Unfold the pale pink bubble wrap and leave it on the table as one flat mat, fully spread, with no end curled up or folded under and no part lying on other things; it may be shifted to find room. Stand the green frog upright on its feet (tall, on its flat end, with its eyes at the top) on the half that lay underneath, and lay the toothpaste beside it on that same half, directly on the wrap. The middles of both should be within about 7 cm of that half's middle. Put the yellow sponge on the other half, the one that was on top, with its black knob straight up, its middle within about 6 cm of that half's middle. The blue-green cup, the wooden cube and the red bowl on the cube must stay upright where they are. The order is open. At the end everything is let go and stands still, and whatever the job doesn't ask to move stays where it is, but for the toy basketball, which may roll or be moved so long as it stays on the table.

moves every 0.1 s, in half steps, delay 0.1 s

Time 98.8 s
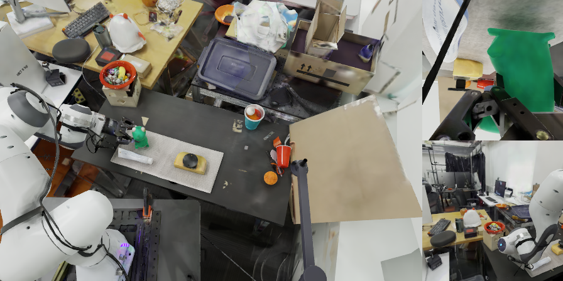C563 R415786404585552495502508600052e366652340

R502518499
R503514497
R503508497
R503506497
R503504497
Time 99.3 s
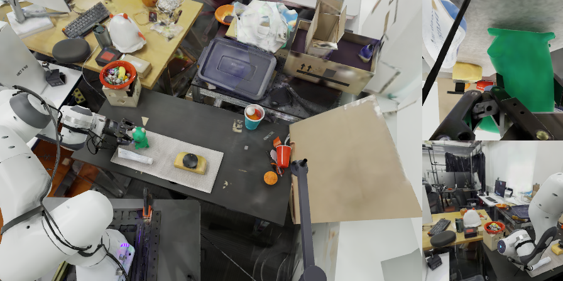C563 R415788404586551495502508600052e366655340

R505504496
R505504496
R503502497
hold
hold
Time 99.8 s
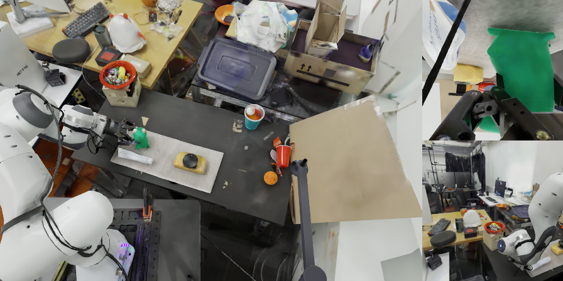C563 R415788404585552493503508600052e367655341

hold
hold
R499498498497500500534
R499498498498500501534
R499498498500500500534
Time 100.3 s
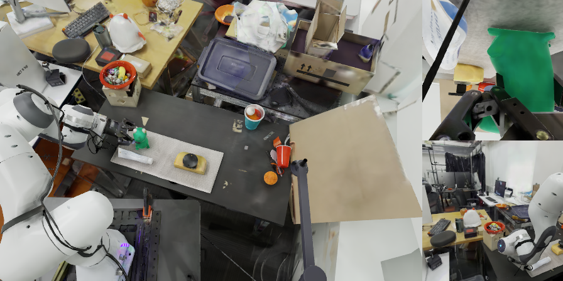C563 R415788404585552493503509600055e367655341

R500498500500500500527
R500498500500500500519
R500498500500500500510
hold
hold
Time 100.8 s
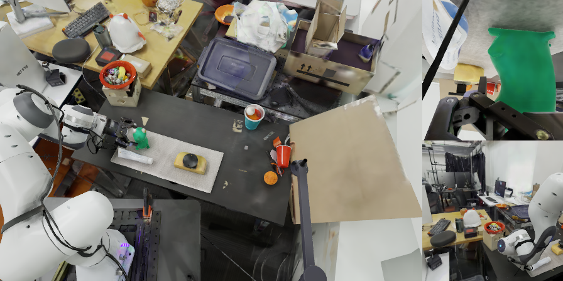C563 R415788404585552493503509600086e367655341

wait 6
R473490502
R444478504
R439476504
R423458506
R417442506
R425416507
